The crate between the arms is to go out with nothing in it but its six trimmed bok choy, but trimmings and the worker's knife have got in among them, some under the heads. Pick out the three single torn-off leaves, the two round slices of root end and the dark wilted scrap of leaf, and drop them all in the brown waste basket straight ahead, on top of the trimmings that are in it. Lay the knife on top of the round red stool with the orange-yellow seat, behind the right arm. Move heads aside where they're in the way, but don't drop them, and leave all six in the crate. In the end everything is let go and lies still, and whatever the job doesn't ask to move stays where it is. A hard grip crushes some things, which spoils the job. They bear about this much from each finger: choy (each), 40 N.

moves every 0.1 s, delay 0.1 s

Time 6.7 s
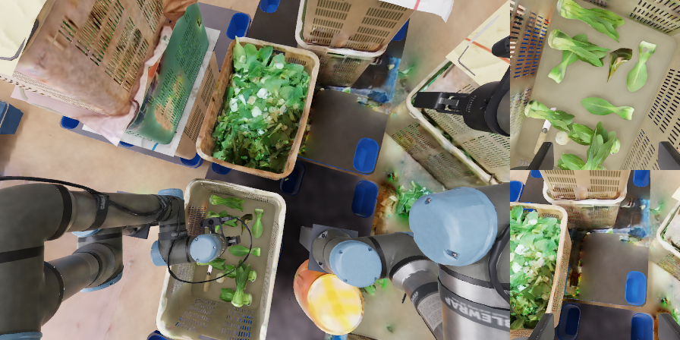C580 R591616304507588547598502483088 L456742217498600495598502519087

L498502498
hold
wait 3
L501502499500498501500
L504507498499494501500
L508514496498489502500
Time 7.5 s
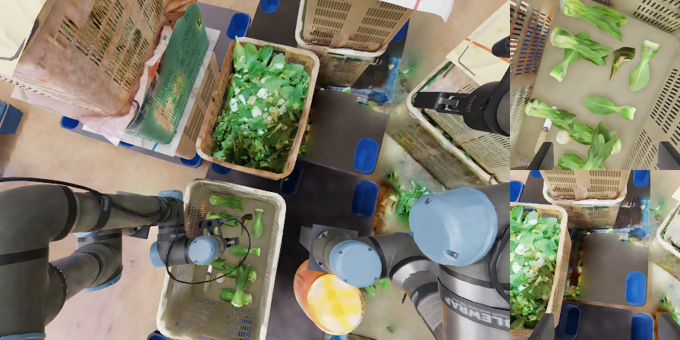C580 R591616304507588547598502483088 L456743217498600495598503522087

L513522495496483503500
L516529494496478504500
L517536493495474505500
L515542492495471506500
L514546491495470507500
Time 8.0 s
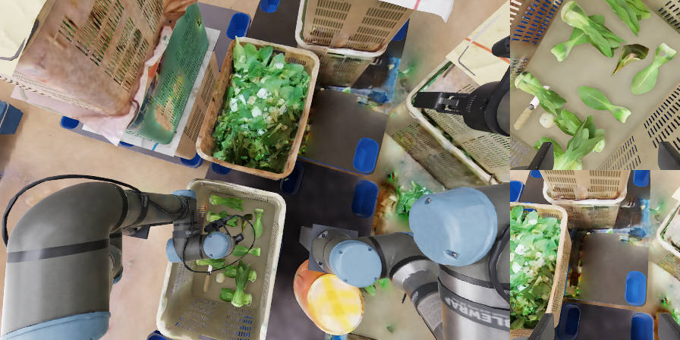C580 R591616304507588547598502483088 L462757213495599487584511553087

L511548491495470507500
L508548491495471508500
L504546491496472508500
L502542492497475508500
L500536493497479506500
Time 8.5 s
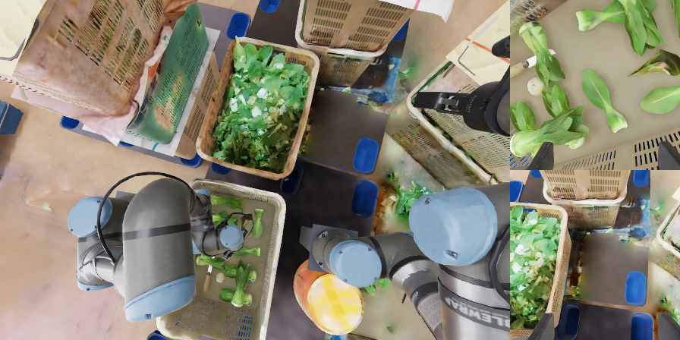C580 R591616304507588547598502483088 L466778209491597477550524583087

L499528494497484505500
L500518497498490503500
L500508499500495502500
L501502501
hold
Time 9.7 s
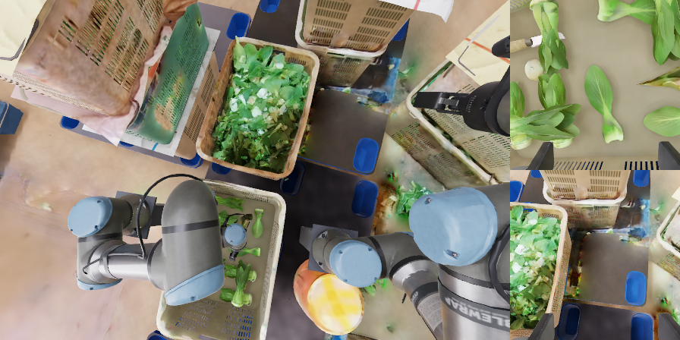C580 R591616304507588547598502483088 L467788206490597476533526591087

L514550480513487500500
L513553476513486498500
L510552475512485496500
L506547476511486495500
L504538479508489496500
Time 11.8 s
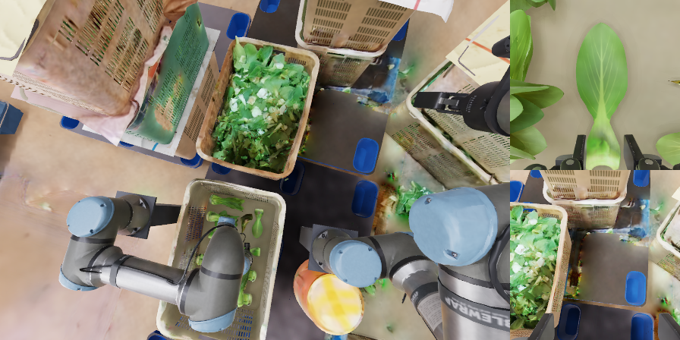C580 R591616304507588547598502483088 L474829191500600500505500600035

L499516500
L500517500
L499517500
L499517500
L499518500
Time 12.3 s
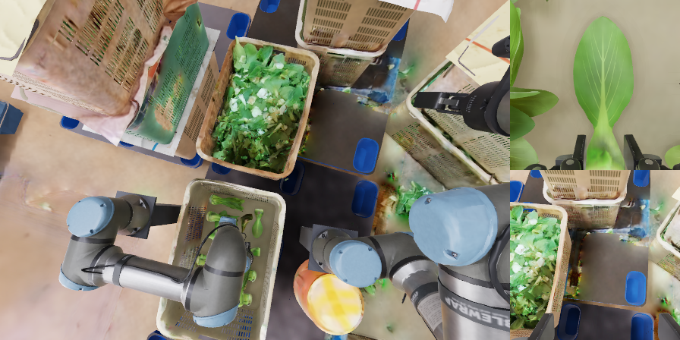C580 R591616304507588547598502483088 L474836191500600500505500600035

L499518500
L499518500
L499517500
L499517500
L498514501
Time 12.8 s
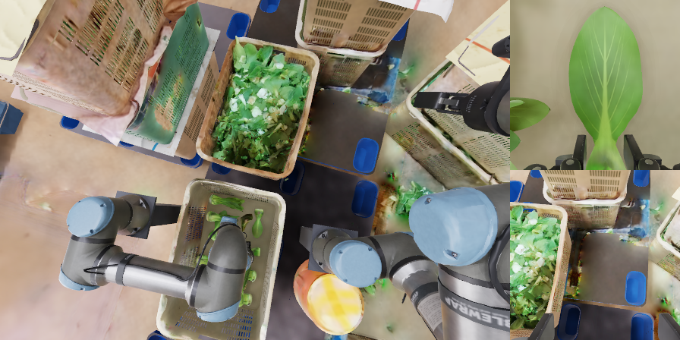C580 R591616304507588547598502483088 L474843191500600500505500600035

L499510501
L499506501
L500504501
L499503501
L499502501
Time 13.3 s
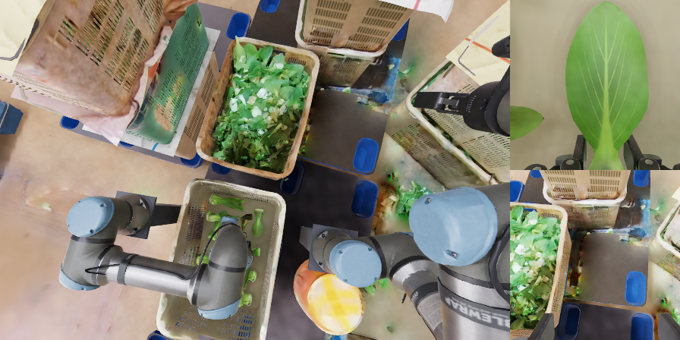C580 R591616304507588547598502483088 L474846191500600500505500600035

L498502501
L499501501
L500501500500500500464
L500500500500500500464
L500500500500500500467
L499500500500500500482
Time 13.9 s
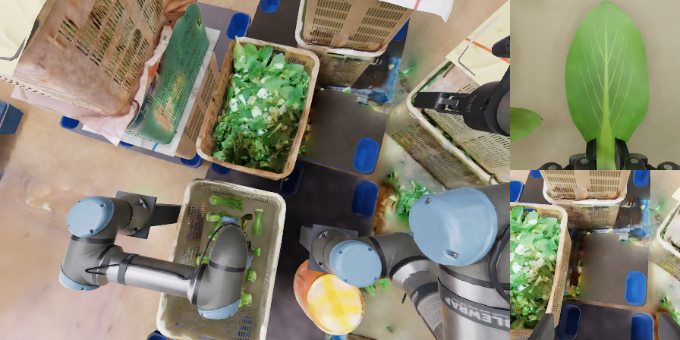C580 R591616304507588547598502483088 L474846191500600500506500600013

L500500500500500500487
L500500500500500500488
L500500500500500500488
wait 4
L500494500
L500488500
L501483500
L502482500
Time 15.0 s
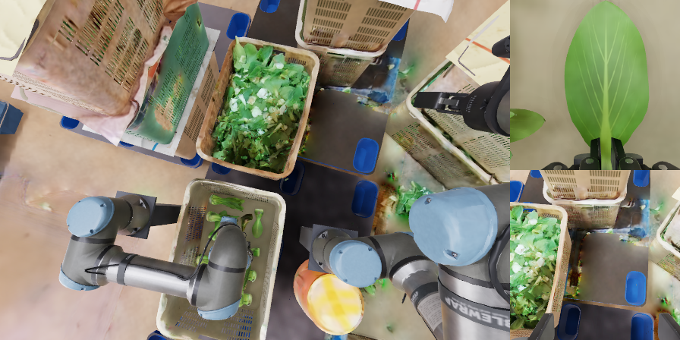C580 R591616304507588547598502483088 L473843191500600500506500600012

L502482500
L503482500
L503482500
L502482500
L502482500
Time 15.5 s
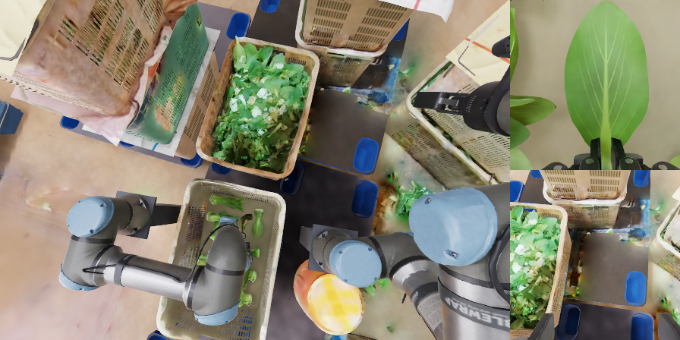C580 R591616304507588547598502483088 L473836191500600500506500600012

L502482500
L502488500
L502494500
L502499500
L502499500
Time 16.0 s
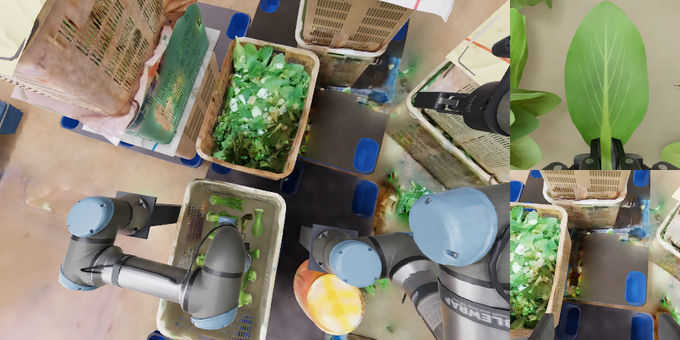C580 R591616304507588547598502483088 L474832192500600500506500600012

L502499500
L502499500
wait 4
L500494502500500501490
L500477509498501505490
L498454518496501509490
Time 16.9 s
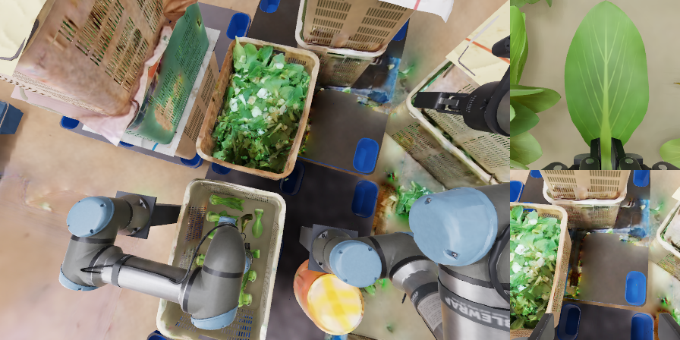C580 R591616304507588547598502483088 L474829193498600500506501600012

L493433526494502512490
L485421529492501513490
L477418529490501513490
L472424524490500512490
L472438517491501509490
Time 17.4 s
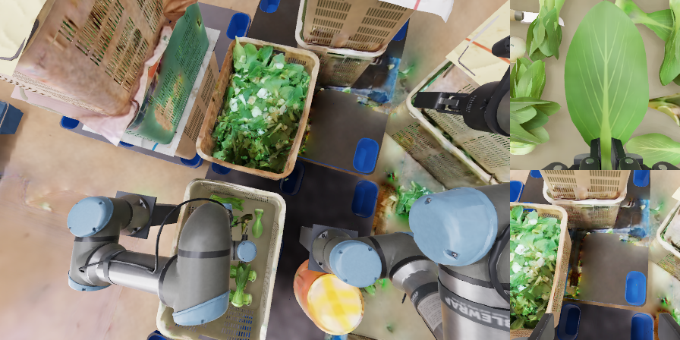C580 R591616304507588547598502483088 L467795205478597487506515599012

L479460510494500506490
L490482504497500502490
L497496501
hold
hold
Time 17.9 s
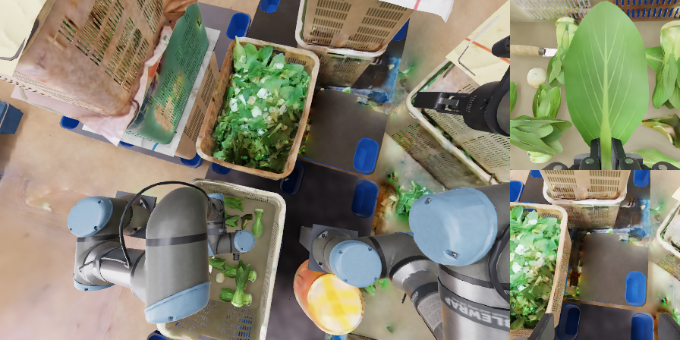C580 R591616304507588547598502483088 L462785207474595482506520598012

hold
L507494507500498500490
L526475527501494498490
L548449557502489495490
L561425587504484493490
L556409607505481493490
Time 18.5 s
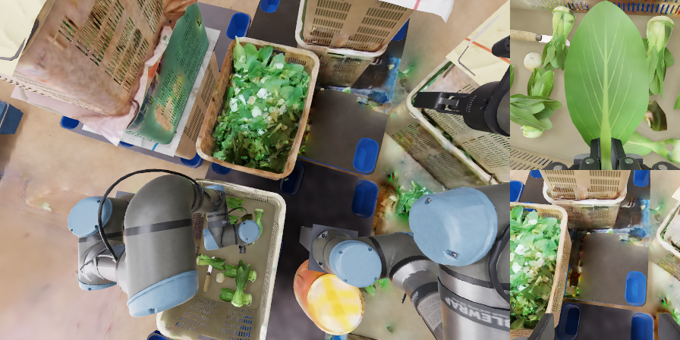C580 R591616304507588547598502483088 L475770225480596481495518598012

L532438573503487496490
L519436574504487495490
L509434576504487496490
L507419591505484495490
L499448557503490497490
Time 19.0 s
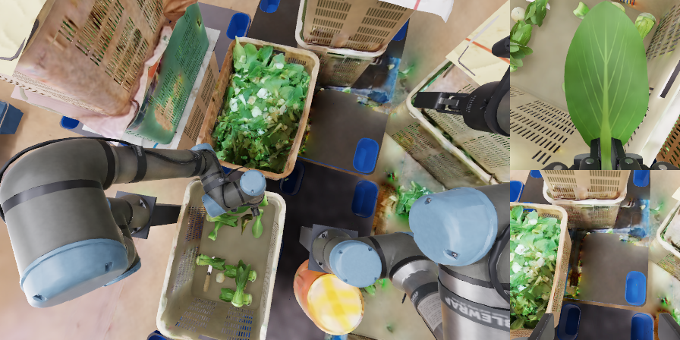C580 R591616304507588547598502483088 L486736264492598484472513595012

L498476526502495499490
L499495506
hold
hold
hold
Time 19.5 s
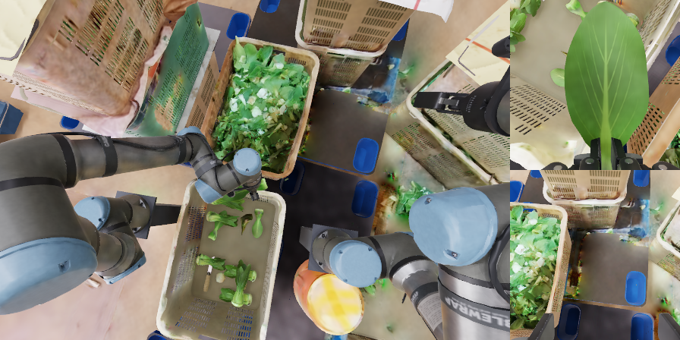C580 R591616304507588547598502483088 L485729271494599486468512594012

L505502506500499500490
L518507525501495500490
L535515553503489500490
L547525581504482500490
L552536602505478500490
L550546617506475500490
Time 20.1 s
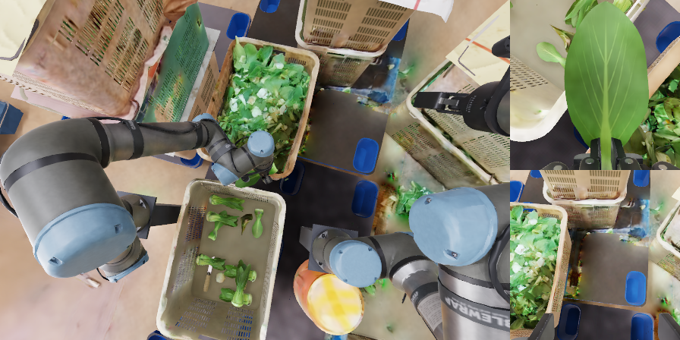C580 R591616304507588547598502483088 L501737296497599489451508587012

L542555623506474500490
L530560622506474499490
L518561614505476499490
L508557598505479500490
L501547575503483500490
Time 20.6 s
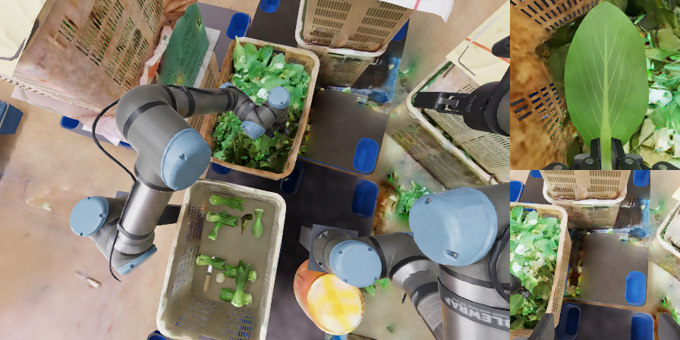C580 R591616304507588547598502483088 L515763350500600498422501562012

L498531546502489500490
L498514521501495500490
L499504505
hold
hold
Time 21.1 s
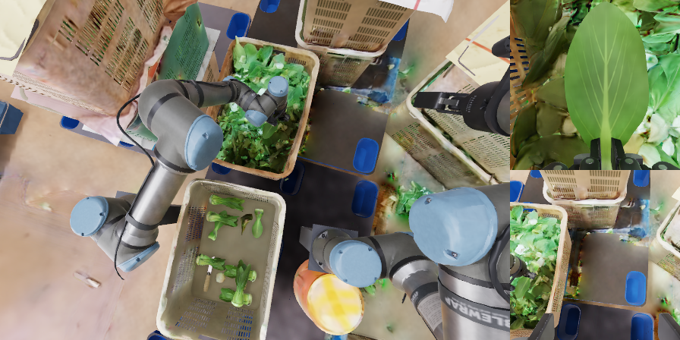C580 R591616304507588547598502483088 L514771361500600500416500554012

hold
L499499500500500500540
L499498500500500500540
L500493501500500500540
L501488502500500500540
L500490501500500500531
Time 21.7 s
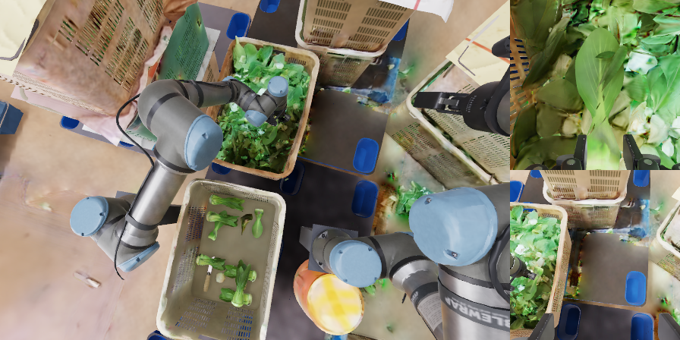C580 R591616304507588547598502483088 L514769361500600500416500554046

L500494501500500500519
L500498501500500500508
L501497502
L501497502
L500498501
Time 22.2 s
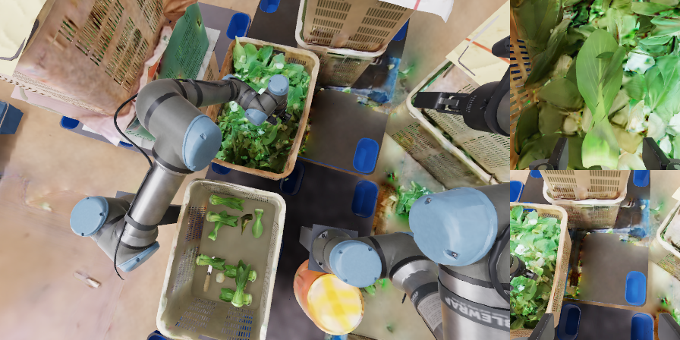C580 R591616304507588547598502483088 L514768361499600500416500554066

hold
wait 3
L500499496
L499496485502500501500
L499492468504501502500
L498488449506501504500
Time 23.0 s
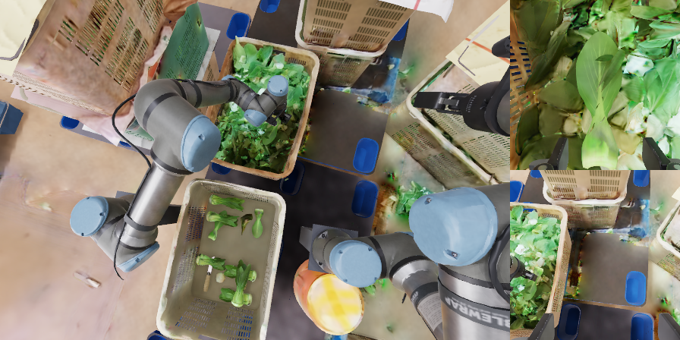C580 R591616304507588547598502483088 L513767358499600501416499554066

L493484434508501505500
L487480423509501506500
L479476416511501505500
L471473413512501504500
L461470411514501503500
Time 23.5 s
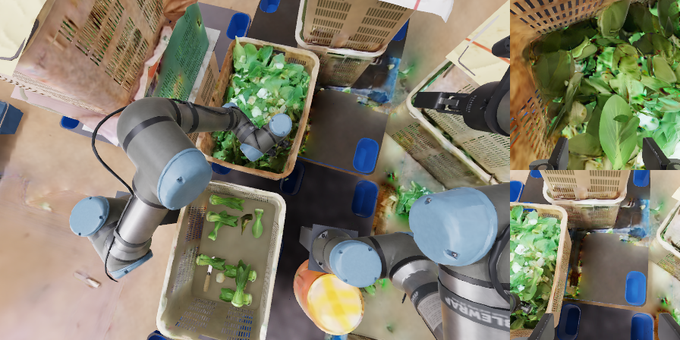C580 R591616304507588547598502483088 L506757323491598517417483554066

L453468413515501502500
L446467418515501501500
L442468426514501500500
L440469435514502499500
L440471445513502498500
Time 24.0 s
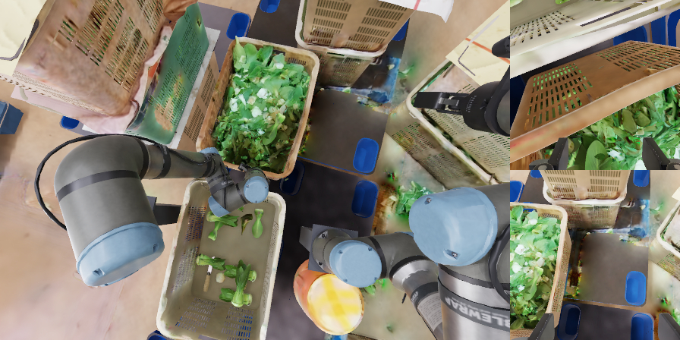C580 R591616304507588547598502483088 L481743287489591539419469549066

L444474456511502497500
L452478467509501497500
L464483476507501497500
L478490485504501498500
L491496493
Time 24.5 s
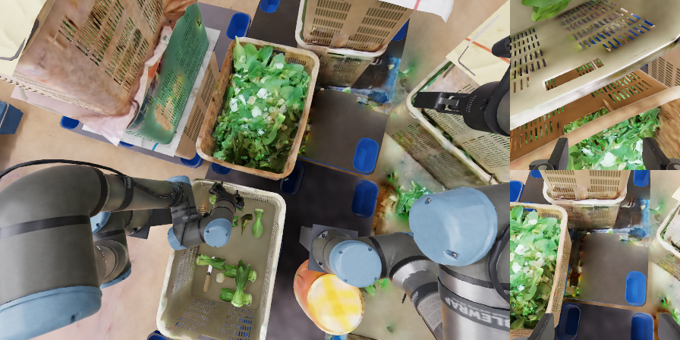C580 R591616304507588547598502483088 L461734273494586551418466547066

L498499498
hold
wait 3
L503504497500499500500
L511514494498498498500
L524528488496496496500
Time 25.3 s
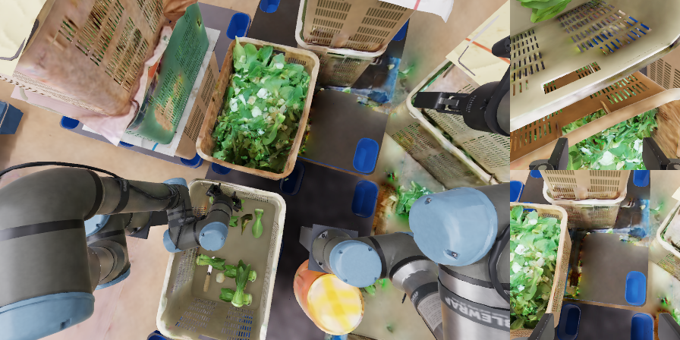C580 R591616304507588547598502483088 L461734271494586551418467546066

L535543481494494493500
L543557473492491492500
L544571466491489491500
L542583460489488492500
L535592455489488492500
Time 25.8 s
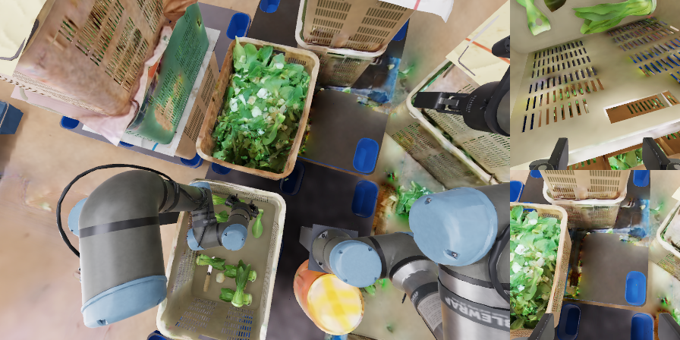C580 R591616304507588547598502483088 L479761259499592540409483537066

L527596452488487493500
L518597450488487494500
L508594451489487495500
L500586455490489496500
L494573462492490497500
